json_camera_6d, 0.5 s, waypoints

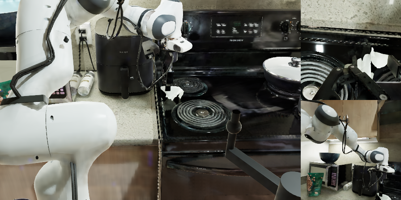R 67 -59 1256, -3 87 49, -11 -49 86, 59. Camera 697, 0 -86 -51
{"arm": {"position": [0.067, -0.059, 1.256], "rotation": [-0.993, 0.029, -0.113, -0.113, -0.489, 0.865], "gripper": 0.059}}

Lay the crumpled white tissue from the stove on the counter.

{"arm": {"position": [0.070, -0.033, 1.269], "rotation": [-0.996, 0.041, -0.074, -0.084, -0.502, 0.861], "gripper": 0.020}}
